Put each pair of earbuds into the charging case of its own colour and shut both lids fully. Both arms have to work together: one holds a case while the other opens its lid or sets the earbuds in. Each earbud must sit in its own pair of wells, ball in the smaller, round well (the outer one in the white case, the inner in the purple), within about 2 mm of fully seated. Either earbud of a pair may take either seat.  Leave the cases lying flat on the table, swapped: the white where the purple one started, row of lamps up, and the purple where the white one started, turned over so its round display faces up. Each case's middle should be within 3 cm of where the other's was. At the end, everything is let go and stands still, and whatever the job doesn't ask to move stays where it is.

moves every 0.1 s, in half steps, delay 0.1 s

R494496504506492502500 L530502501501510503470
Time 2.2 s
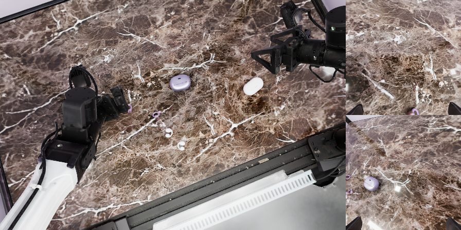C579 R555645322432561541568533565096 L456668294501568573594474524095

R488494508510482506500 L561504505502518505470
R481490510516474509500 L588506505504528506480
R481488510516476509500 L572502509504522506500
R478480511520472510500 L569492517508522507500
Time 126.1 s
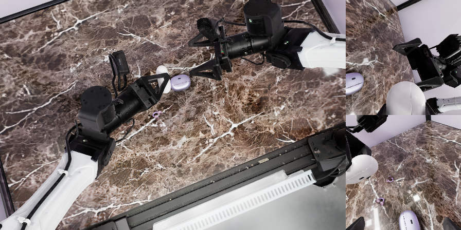C579 R511648313409540493503524597090 L498644296568528568544410493039

R494512493483544463500 L453552425491524561500
R491500496484546464500 L452544427491524561500
R487490499486546466500 L450536430493522560500
R489490500487546467500 L446528435495522561500
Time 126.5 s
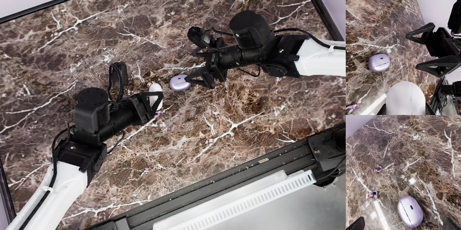C579 R509655311419559505527529592090 L492652286564548560566425490039

R492498499486546466500 L444526434495520561500
R495510496484546464500 L443528434495520561500
R496522494481546462500 L443530434495520561500
R499534493480546459500 L444528430495522561500
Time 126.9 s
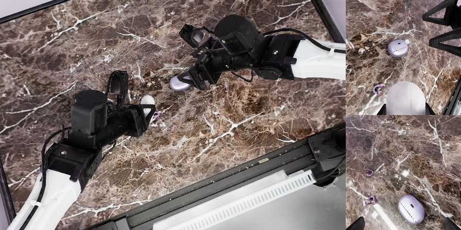C579 R506654311431571515547528584090 L485657279554564554582445483039

R502536490480548458500 L444526430495522561500
R504532489482548458500 L449522430495522561500
R505528487482546458500 L449522430495522561500
R508526486482546458500 L446520431495522561500
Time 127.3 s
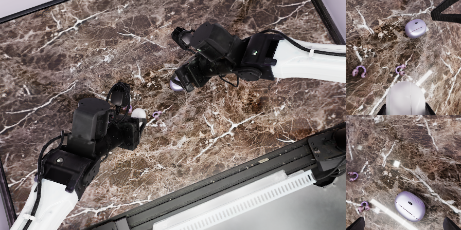C579 R503660311449584520567523570090 L478661271540577549592468476039

R512518487487536467500 L455514445495516545500
R516518487489534468500 L456512448494514543500
R519516484490530470500 L457514450492512540500
R510512485492528473500 L460514449493512538500
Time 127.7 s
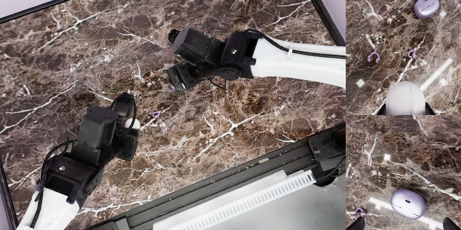C579 R502664311466592521580516557090 L472664265527585546594488468039

R508508486496522479500 L465510458494510530500
R511510483494524476500 L470506466495506522500
R511510483493526474500 L475506471494502515500
R507508483493528474500 L482508471494502510500
